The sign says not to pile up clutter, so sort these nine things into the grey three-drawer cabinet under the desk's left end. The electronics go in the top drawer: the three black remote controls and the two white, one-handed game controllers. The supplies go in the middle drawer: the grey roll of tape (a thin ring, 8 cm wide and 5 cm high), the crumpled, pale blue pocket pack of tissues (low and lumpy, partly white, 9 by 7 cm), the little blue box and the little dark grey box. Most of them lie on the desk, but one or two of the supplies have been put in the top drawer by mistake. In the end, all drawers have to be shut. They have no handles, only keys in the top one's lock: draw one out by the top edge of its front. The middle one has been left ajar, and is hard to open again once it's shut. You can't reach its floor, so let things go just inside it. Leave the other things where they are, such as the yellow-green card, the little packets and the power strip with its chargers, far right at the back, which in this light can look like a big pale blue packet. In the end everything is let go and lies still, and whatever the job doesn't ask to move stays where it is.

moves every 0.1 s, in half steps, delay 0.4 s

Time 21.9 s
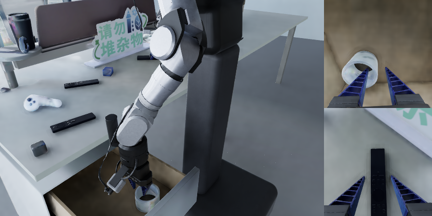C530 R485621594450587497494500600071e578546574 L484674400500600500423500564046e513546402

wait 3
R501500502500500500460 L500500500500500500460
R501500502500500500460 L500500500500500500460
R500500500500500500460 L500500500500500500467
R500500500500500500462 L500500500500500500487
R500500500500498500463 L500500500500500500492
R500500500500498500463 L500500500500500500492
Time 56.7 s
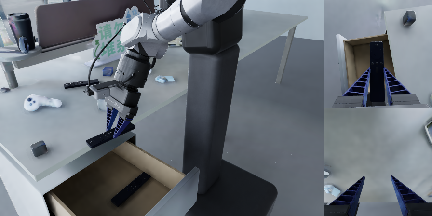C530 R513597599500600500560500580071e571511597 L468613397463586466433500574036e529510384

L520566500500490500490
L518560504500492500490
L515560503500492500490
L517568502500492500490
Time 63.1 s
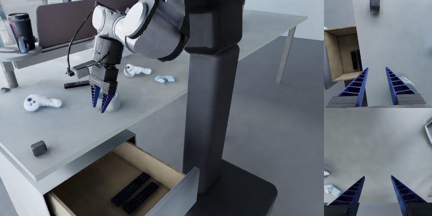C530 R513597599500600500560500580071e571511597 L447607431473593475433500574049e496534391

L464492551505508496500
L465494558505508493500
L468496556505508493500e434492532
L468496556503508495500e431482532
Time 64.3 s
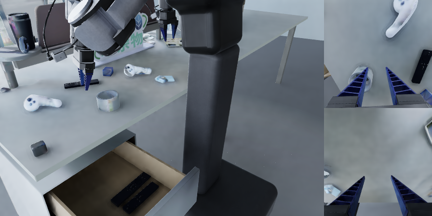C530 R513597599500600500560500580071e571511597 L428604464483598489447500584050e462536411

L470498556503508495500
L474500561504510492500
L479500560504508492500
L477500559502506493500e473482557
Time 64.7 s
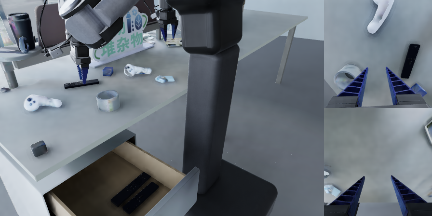C530 R513597599500600500560500580071e571511597 L422604479488599493452500588050e453534423

L477500561504508492500e473478559
L475498555503508495500
L488500533
L491502527502502496500
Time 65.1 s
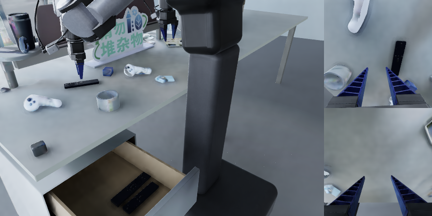C530 R513597599500600500560500580071e571511597 L418604489492600496457500590050e449532432

L491502527501504494500
L491498530
L493500523500502497500e490484526
L494500518500504497500e491482517
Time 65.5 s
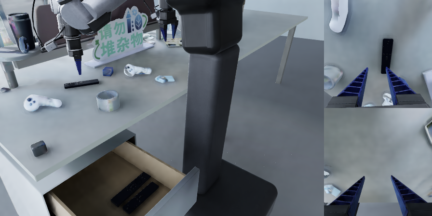C530 R513597599500600500560500580071e571511597 L414604498495600498461500592050e445530442

L490500510
L493500511502502499500
L497500512
L497500512
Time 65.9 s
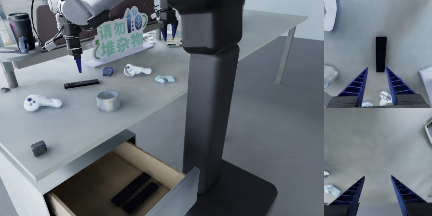C530 R513597599500600500560500580071e571511597 L413604504498600499463500593050e444528448

L497500512500502497500
L499500508
L498500504
hold
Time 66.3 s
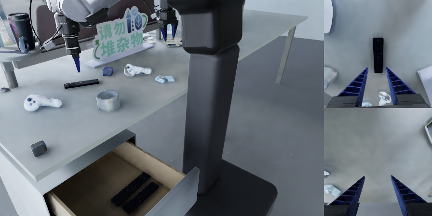C530 R513597599500600500560500580071e571511597 L412604506499600499464500593050e443527451

hold
hold
hold
L503526500502500499520
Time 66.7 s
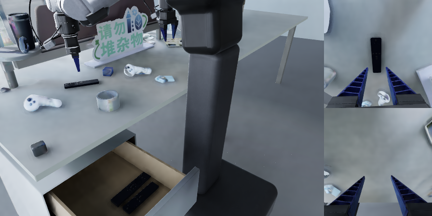C530 R513597599500600500560500580071e571511597 L411604507500600499464501593050e443526453

L503548500502500499520
L502554493500500500512
L501532494
L501526494
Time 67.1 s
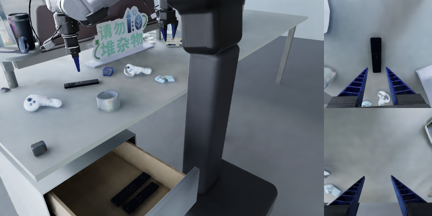C530 R513597599500600500560500580071e571511597 L411605508500600500465500594054e444526453

L500526497
L501528494
L499524496
L500518497
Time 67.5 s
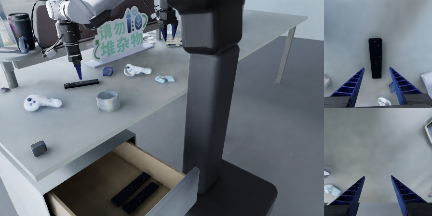C530 R513597599500600500560500580071e571511597 L411613508500600501465499594069e445529455

L500514497
L500514497
L500514497
L500512497
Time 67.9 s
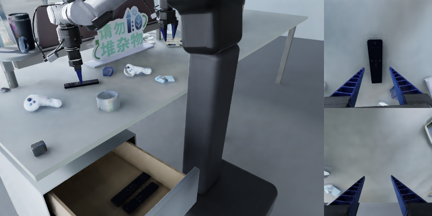C530 R513597599500600500560500580071e571511597 L411618507500600501465499594069e446531456

L499512496
L498508497
L499502498
hold
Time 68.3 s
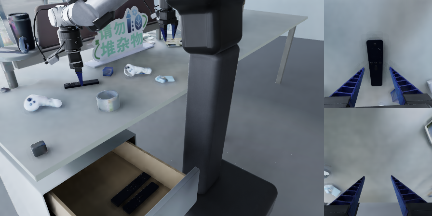C530 R513597599500600500560500580071e571511597 L412620508500600501465499594069e447531457

hold
hold
L500500500500500500460
L500500500500500500460
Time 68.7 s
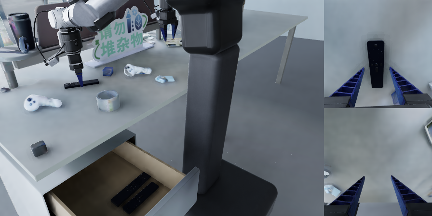C530 R513597599500600500560500580071e571511597 L411621507500600500465500594069e447532458

L500500500500500500460
L500500500500500500462
L500500500500500500464
L500500500500500500464
L500500500500500500464
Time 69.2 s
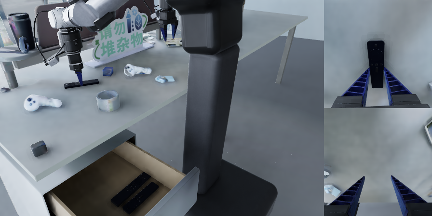C530 R513597599500600500560500580071e571511597 L411621507500600500465500594036e447532458

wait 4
L503454495
L505408491
L514408469501496502490
L533432448500490500490
L541468432496490498490
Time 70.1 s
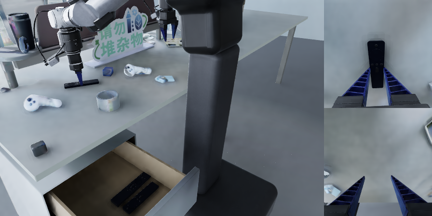C530 R513597599500600500560500580071e571511597 L413618506501600500465501594036e447531454

L539488439497494500490
L535500444499494498490
L535500444499494498490
L536498439499492498490
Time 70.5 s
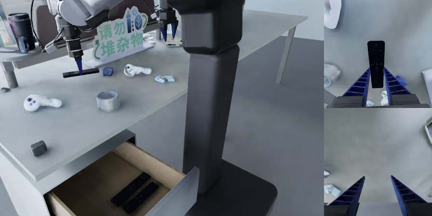C530 R513597599500600500560500580071e571511597 L416604499500600499460501592036e444528443

L534500446499494498490e507478438
L534500446500494500490e509474440
L536500439497492500490
L535502442496492498490
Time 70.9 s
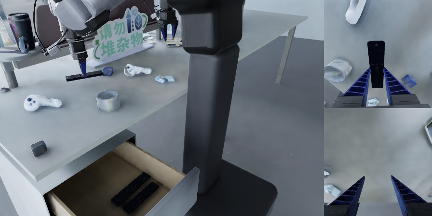C530 R513597599500600500560500580071e571511597 L424603487501600498455503589036e446528429

L534500446499494498490
L537500440499492498490
L534500443499492498490
L534502446499494498490
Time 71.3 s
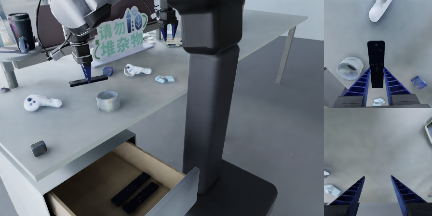C530 R513597599500600500560500580071e571511597 L430604476502600497450504587036e449523417

L537502440499492498490
L535502444499492498490
L534502443497492500490
L537504440497492500490
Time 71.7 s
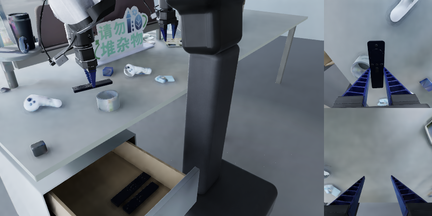C530 R513597599500600500560500580071e571511597 L438604463503600496446505584036e454518405

L535504442499494498490
L534504443499492498490
L536504439496492498490e534462466
L535504442496494498490e532468470
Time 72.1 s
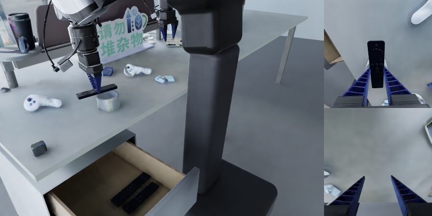C530 R513597599500600500560500580071e571511597 L444604453503600495441506581036e459512397

L535506444499492498490
L536506439499492498490
L535506442498492497490
L534506443497492500490
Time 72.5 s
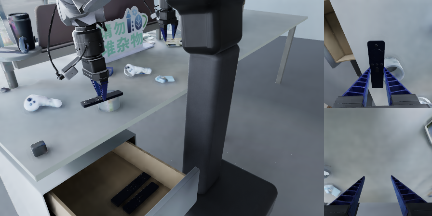C530 R513597599500600500560500580071e571511597 L451605442505600494437508577036e465503390

L534508440497492500490
L537508443498492497490
L535508444499492498490
L536508439499492498490
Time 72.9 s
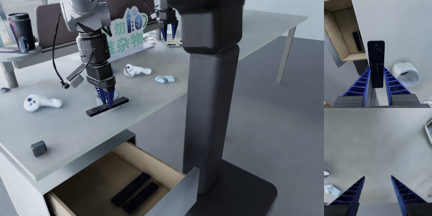C530 R513597599500600500560500580071e571511597 L458607429505600494433508573036e473496385

L534508443498492497490
L532508444497492500490e550490486
L534510440499490498490e556490487
L535510442498490497490
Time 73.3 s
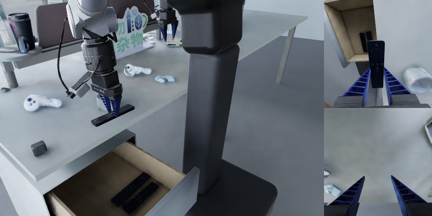C530 R513597599500600500560500580071e571511597 L466609418507599493429510570036e482492381

L532514444497494500490
L537520443500496500490
L536520446
L536528452
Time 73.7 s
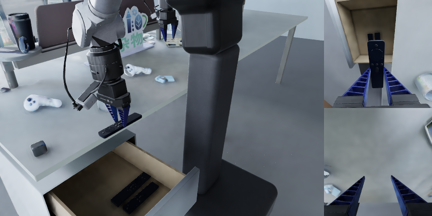C530 R513597599500600500560500580071e571511597 L473610407509599492425512565036e491490378

L537540456
L535540460
L528548471
L527560476
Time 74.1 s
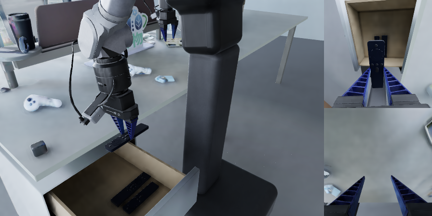C530 R513597599500600500560500580071e571511597 L479615397509599493424511565036e498489377

L525556483
L521558491
L518566496
L516562498
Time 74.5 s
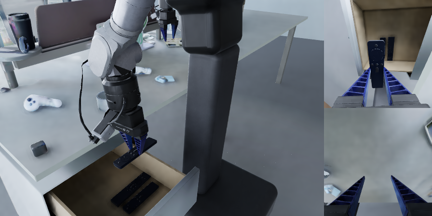C530 R513597599500600500560500580071e571511597 L485623391509599493424512564036e501494377

L514562499e520562515
L516568500e520568520
L515562503
L513562500
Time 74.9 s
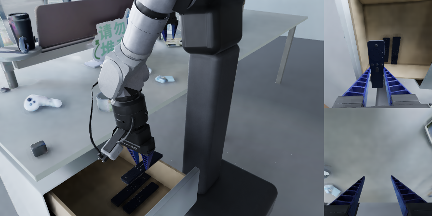C530 R513597599500600500560500580071e571511597 L490637389509599493424512564036e505507379

L513568500
L513562500
L510562500
L509564498
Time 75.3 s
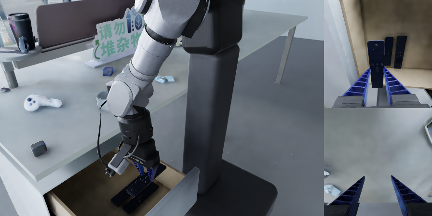C530 R513597599500600500560500580071e571511597 L493650389509599493424512564036e508519382

L507560499
L503536498
L500528497
L502530496
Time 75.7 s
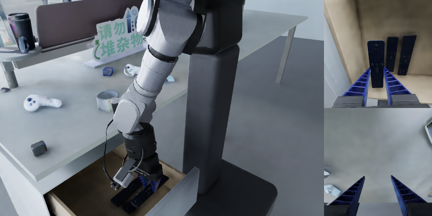C530 R513597599500600500560500580071e571511597 L495662390509599493424512564036e508529387

L502530499
L500524497
L500520497
L500516497
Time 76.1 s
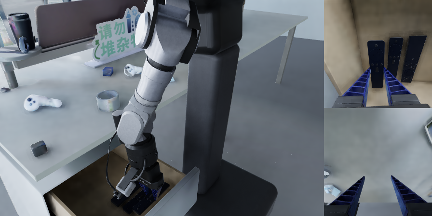C530 R513597599500600500560500580071e571511597 L495671390509599493424512564036e506537392

L502512499
L502512499
L502512499
L499512498
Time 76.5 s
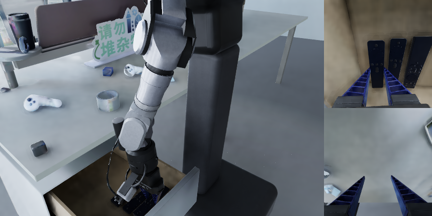C530 R513597599500600500560500580071e571511597 L495675390509599493424512564036e504541396

L499508498
L500504497
hold
hold
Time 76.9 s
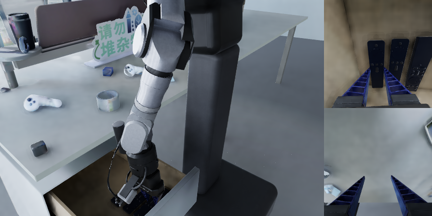C530 R513597599500600500560500580071e571511597 L496677390509599493424512564036e504543398

hold
hold
L500500500500498500515
L500500500500498500515
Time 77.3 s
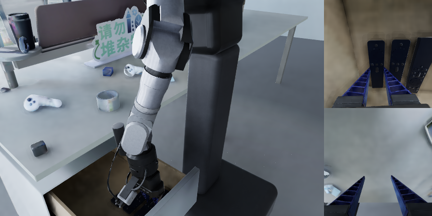C530 R513597599500600500560500580071e571511597 L496678390509599493424512564036e503544399

L500500500500500500513
hold
hold
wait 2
L498454501498502501500
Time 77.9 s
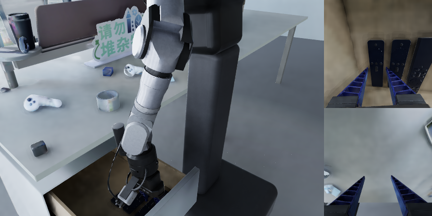C530 R513597599500600500560500580071e571511597 L496678390509599493424512564049e503543398

L496408501
L493386498497516505500
L487386503493524511500
L482386504493526513500
L477386503494526515500
L474388500496526514500
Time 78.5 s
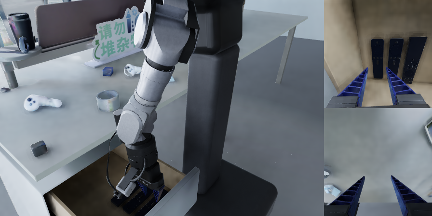C530 R513597599500600500560500580071e571511597 L495666389508599490425512565049e506533390

L474388500496526514500
L465392504494526515500e537416492
L461394512494526515500e533422497
L447410524497524515500
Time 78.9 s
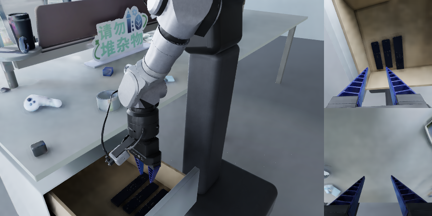C530 R513597599500600500560500580071e571511597 L491643389496599485438510578049e515514381

L441424531497524512500
L437444537497522512500
L443460537499518511500
L455474533499514508500
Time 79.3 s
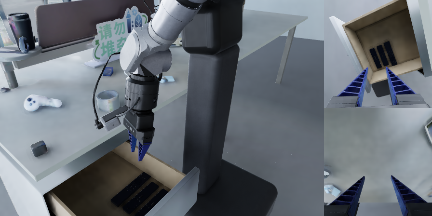C530 R513597599500600500560500580071e571511597 L483622391483597483452507587049e520498379

L450480534499516508500
L442484543499518511500
L447486539499516508500e489526499
L450488540501514507500
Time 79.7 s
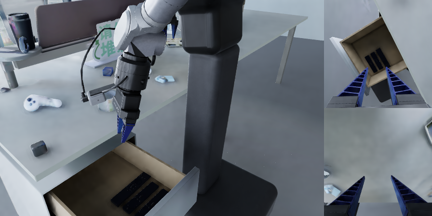C530 R513597599500600500560500580071e571511597 L472612397473595484464505593049e518493378

L441488541500514510500
L447488539500514510500
L447490539500516510500
L445490540500516510500
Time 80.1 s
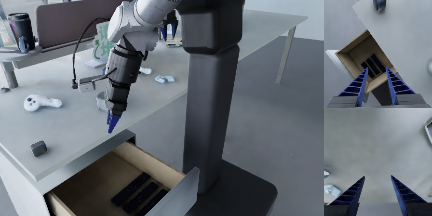C530 R513597599500600500560500580071e571511597 L462609405466593487474504596049e514496378

L448492538500514510500
L450494537502514509500
L445494540502516509500
L448492538501514507500
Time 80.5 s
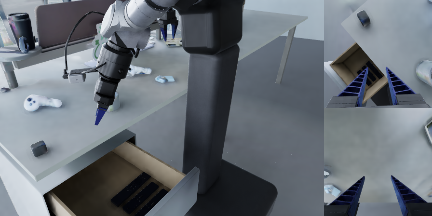C530 R513597599500600500560500580071e571511597 L449606414457590492485502599049e508502378

L450494537499508506500
L445496540e453536511
L448496538
L447496539
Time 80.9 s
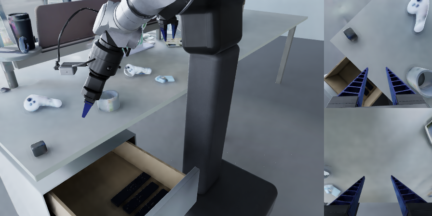C530 R513597599500600500560500580071e571511597 L438605422451587497495500600049e501507378

L444496539
L448496538
L447498536
L444500539
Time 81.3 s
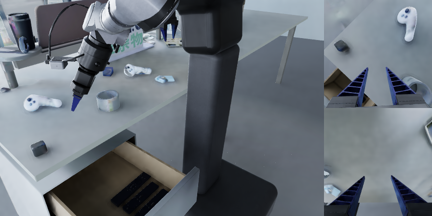C530 R513597599500600500560500580071e571511597 L429604428450587497496501600049e493512381

L446496538
L447498536
L444500539
L447498536e466528534
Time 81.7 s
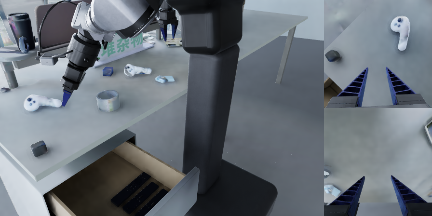C530 R513597599500600500560500580071e571511597 L419604436450587497496501600049e482517385

L447500536e468530538
L450502537
L452500536
L472500519
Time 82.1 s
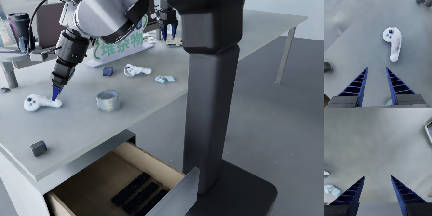C530 R513597599500600500560500580071e571511597 L406603445450586497496501600049e471523393

L477502516
L477502516
L476500519
L483502514
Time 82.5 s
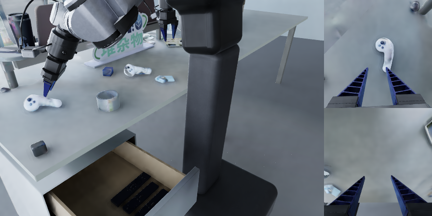C530 R513597599500600500560500580071e571511597 L398603451450586498496501600049e466527399

L487502510
L489502509
L489502506
L492502506
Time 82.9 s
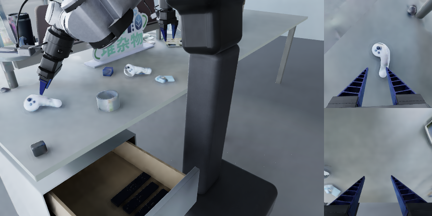C530 R513597599500600500560500580071e571511597 L394603454450586498496501600049e463528403

L492500506
L492500506
L492502503
L498502501
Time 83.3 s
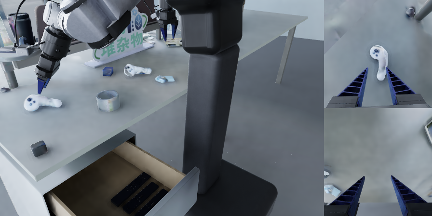C530 R513597599500600500560500580071e571511597 L391604456450586497496501600049e461529405

hold
hold
hold
L497526505502498499532
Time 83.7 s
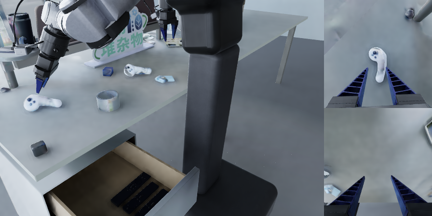C530 R513597599500600500560500580071e571511597 L390604457450586497496501600049e460530407

L493546511502496499532
L493548511500494500520
L494526505
L497522502
L497522500
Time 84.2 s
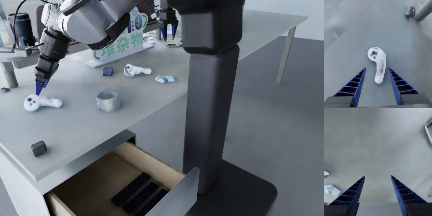C530 R513597599500600500560500580071e571511597 L389608458450587497495500600077e460532409

L500524500
L499520498
L499516498
L499514498
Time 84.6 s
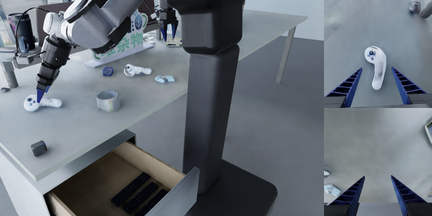C530 R513597599500600500560500580071e571511597 L389613459450587497493500600081e460535412

L499512498
L500512500
L499512498
L499510498
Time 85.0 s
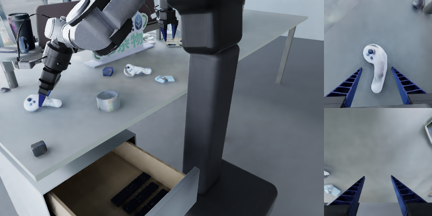C530 R513597599500600500560500580071e571511597 L389617459450587497493500600081e461536413

L499504498
hold
hold
hold
